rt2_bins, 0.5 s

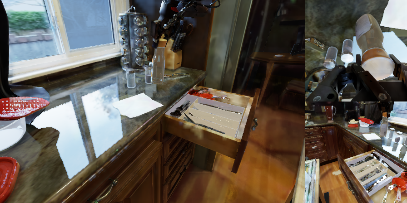R 660 95 217, 36 1 -93, 1 100 1, 51. Camera 209 605 321, 61 -63 -47, -72 -69 0

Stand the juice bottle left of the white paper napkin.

0 121 234 128 129 128 146 225
